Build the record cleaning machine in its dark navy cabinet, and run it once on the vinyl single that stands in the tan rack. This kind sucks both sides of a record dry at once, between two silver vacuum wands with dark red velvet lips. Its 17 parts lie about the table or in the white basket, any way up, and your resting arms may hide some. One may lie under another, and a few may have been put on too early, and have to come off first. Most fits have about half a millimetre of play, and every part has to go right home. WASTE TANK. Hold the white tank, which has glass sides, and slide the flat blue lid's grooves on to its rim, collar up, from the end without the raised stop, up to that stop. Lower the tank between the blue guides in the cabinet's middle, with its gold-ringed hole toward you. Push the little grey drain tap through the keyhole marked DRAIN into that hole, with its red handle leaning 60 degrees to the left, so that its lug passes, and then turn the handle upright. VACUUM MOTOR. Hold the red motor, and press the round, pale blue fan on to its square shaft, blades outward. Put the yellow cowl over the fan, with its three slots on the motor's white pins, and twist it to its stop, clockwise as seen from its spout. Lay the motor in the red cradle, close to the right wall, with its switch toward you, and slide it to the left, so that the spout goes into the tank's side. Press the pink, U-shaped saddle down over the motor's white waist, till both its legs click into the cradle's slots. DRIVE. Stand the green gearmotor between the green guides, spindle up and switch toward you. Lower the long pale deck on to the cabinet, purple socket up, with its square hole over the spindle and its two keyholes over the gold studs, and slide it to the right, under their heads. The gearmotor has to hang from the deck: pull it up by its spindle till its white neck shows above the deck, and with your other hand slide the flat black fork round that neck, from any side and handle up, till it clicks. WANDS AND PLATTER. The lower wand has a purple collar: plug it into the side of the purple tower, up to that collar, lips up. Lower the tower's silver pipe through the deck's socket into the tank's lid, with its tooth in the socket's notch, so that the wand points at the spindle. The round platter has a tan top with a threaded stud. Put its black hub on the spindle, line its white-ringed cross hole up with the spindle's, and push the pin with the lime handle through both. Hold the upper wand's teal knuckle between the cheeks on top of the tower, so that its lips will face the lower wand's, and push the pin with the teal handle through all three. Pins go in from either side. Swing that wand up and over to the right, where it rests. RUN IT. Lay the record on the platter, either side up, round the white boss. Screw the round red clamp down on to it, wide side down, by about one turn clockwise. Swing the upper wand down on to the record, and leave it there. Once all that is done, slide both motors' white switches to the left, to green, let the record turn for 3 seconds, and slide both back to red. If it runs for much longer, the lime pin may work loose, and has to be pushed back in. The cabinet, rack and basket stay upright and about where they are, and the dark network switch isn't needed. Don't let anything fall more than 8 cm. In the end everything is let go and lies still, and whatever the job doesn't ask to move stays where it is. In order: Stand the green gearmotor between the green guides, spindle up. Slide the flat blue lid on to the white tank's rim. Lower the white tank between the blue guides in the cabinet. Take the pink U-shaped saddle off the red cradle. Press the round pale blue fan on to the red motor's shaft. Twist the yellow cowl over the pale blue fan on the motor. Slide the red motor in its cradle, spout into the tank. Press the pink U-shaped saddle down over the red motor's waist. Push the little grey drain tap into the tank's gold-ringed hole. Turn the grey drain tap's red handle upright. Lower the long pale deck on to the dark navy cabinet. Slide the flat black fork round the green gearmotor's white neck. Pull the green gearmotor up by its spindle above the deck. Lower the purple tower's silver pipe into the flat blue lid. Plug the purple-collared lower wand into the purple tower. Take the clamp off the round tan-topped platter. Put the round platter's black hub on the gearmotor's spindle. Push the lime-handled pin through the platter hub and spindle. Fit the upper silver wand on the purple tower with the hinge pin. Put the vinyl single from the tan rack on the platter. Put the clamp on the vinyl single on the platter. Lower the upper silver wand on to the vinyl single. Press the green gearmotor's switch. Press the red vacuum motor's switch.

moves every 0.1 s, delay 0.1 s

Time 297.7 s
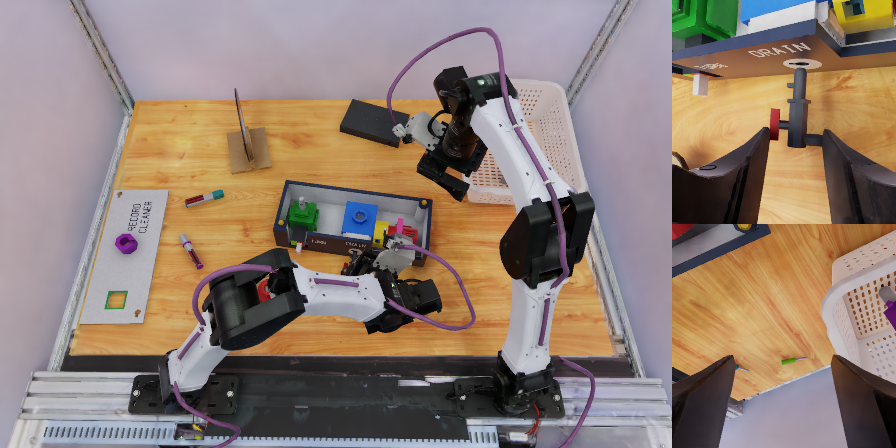C559 R562697392500599512549490586073 L508731360482551584587549489040

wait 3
L501501500498500499490
L502502500
L502501502
L502500503
L502499505
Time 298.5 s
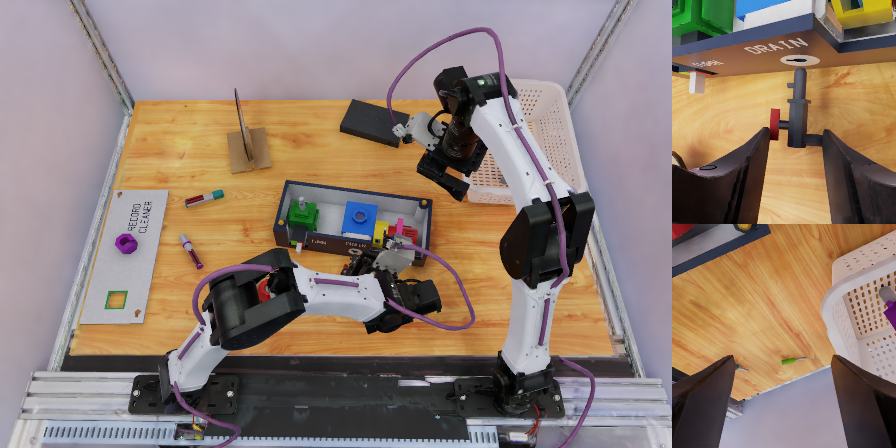C559 R562697392500599512549490586073 L508732359482553583587548488040

L502499506
L503499506
L503499506
L503499504
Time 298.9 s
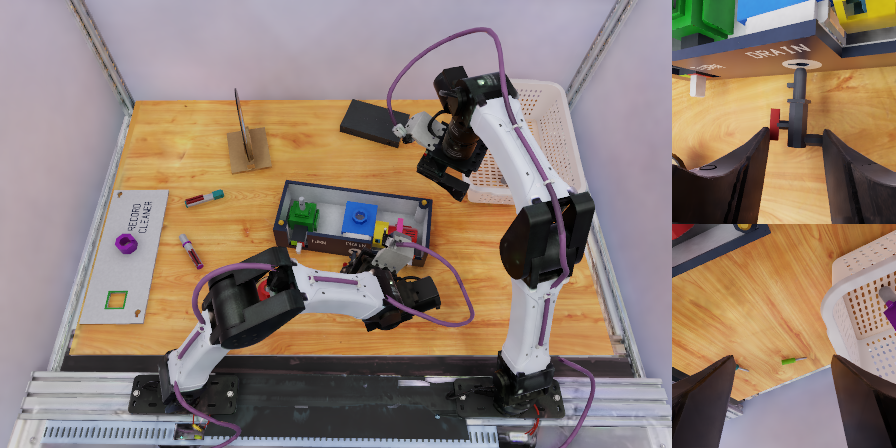C559 R562697392500599512549490586073 L508732360482553583587548488040

L503499503
L503499502
L503499502
L503499502
L503499502
L503499502
L503499502
L503499502
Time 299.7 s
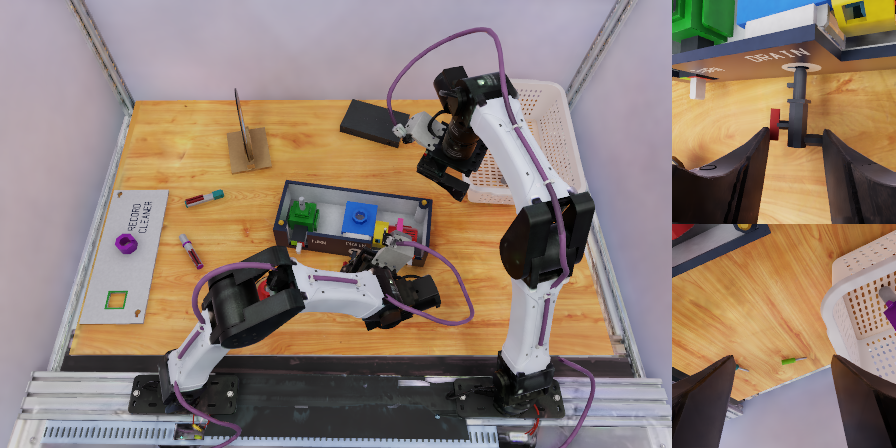C559 R562697392500599512549490586073 L508732361482553583587548488040

L502499502
L502499502
hold
hold
hold
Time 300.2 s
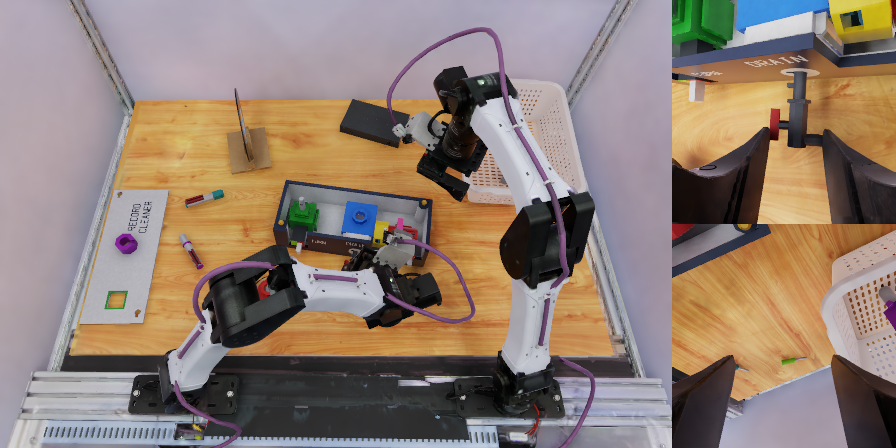C559 R562697392500599512549490586073 L509731362482553583587548489040

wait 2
L501500501
L502500504
L503500507
L503500510
L503500511
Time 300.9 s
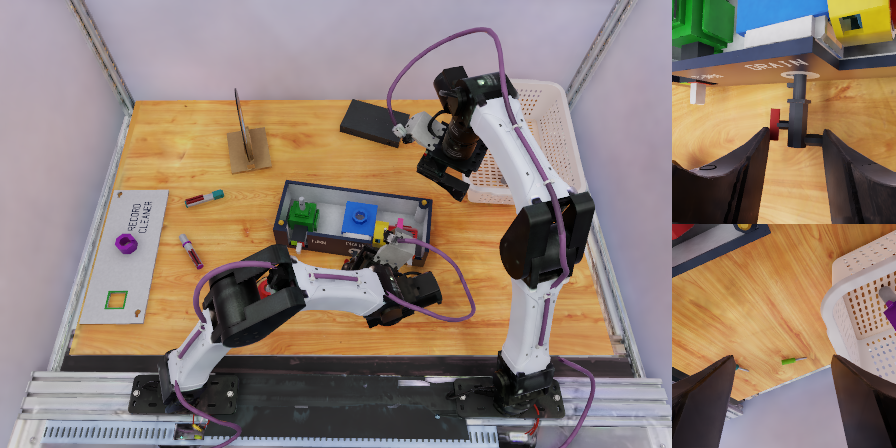C559 R562697392500599512549490586073 L509731363482553583587548488040

L503500509
L502500508
L502500509
L502500508
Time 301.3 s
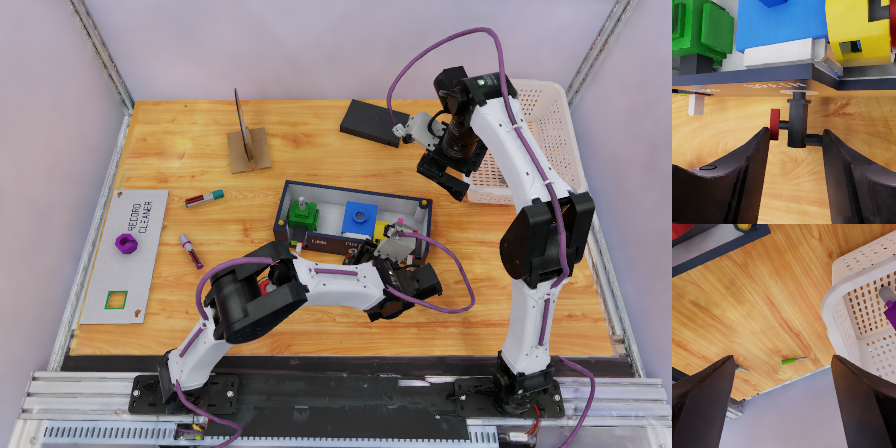C559 R562697392500599512549490586073 L510731366482553583587548489040

L501500505
L501500502
L501500502
L501500502
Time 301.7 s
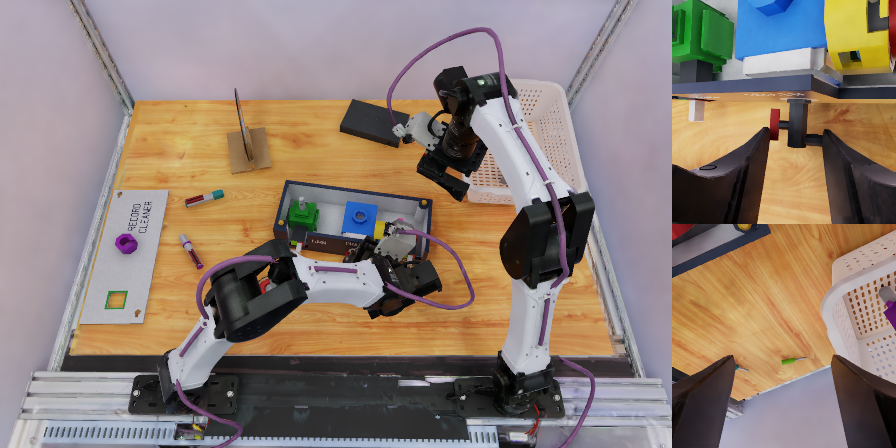C559 R562697392500599512549490586073 L510731367482553583587548488040

L501500502
L501500502
L501500502
L501500502
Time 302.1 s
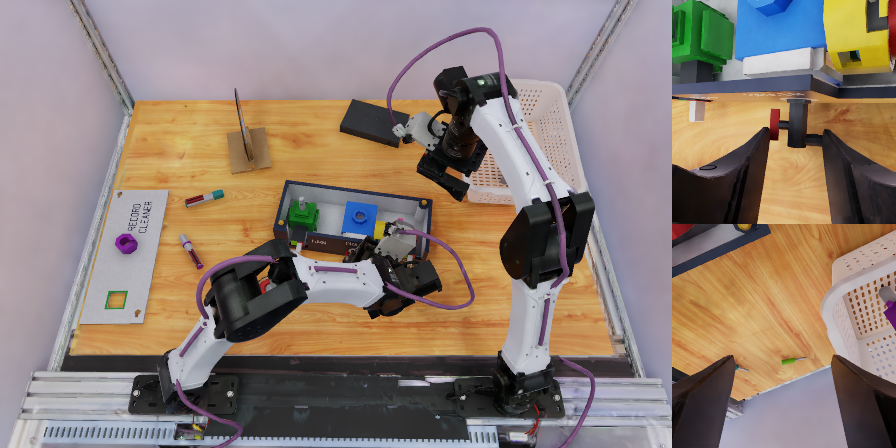C559 R562697392500599512549490586073 L510731367482553583586549488040

L501500502
L501500502
L496498500502499510490
L491496498504499521490
L492496498506499528490
L492495498508499531490
L497498499508499527490
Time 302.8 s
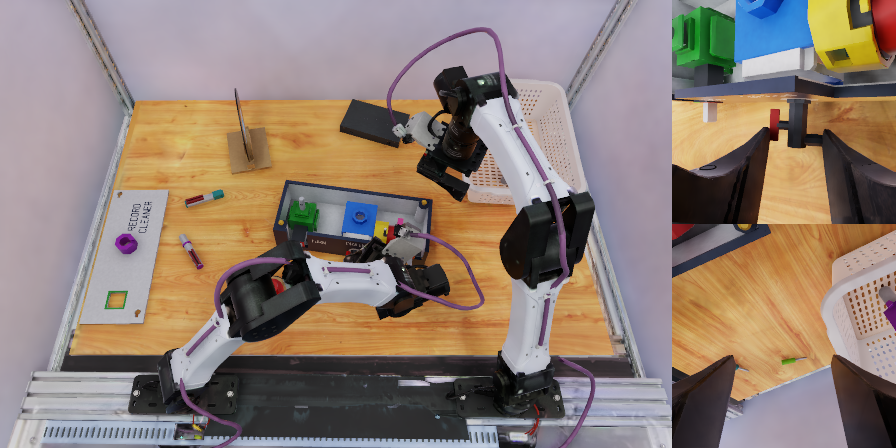C559 R562697392500599512549490586073 L510732367475550583579560487040

L503500500508500523490
L503500500507500514490
L502500500506500506490
L502499500505500499490
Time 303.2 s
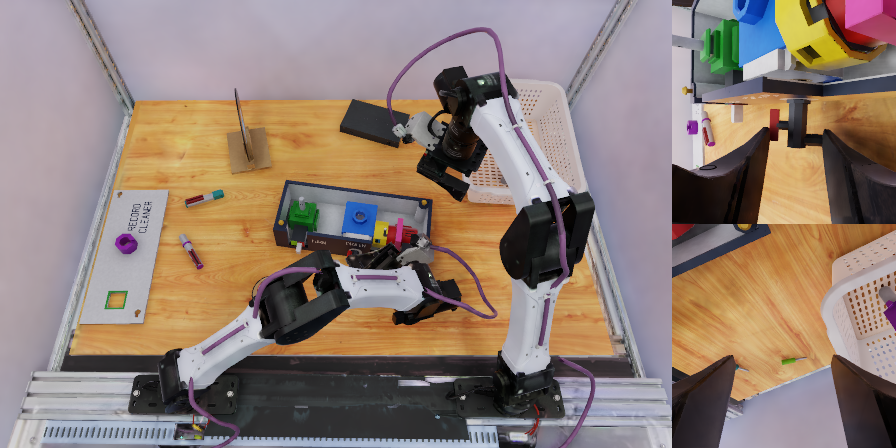C559 R562697392500599512549490586073 L510732367463538585559580489040

L502499500504500497490
L502499500504500497490
L502499500504500497490
L502499500504500498490
L502499500504500498490
L501500500501500499490
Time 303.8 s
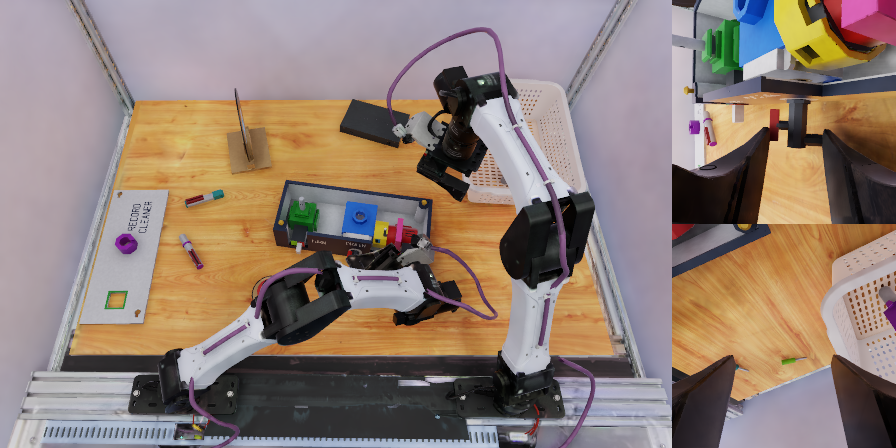C559 R562697392500599512549490586073 L510732367463538585559580490040

L499500499499500501490
hold
L499500500
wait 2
L499499500499500501514
L499499500499500501508
L499499500499500501508
